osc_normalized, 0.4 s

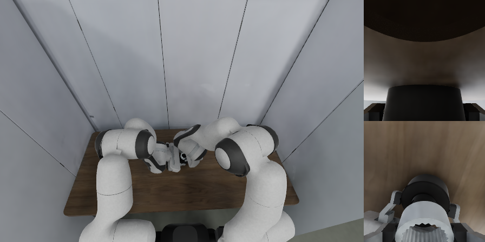R 468 -15 77, 6 43 -90, -96 -21 -17, 50. L 475 -4 23, 5 -90 -44, 100 6 -1, 70. Camera -89 35 1067, 65 -3 -76, -4 -100 1

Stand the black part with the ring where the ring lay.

[0.038, 0.014, -0.040, 0.000, 0.000, 0.000, 0.00, 0.000, 0.000, 0.000, 0.000, 0.000, 0.000, -0.52]
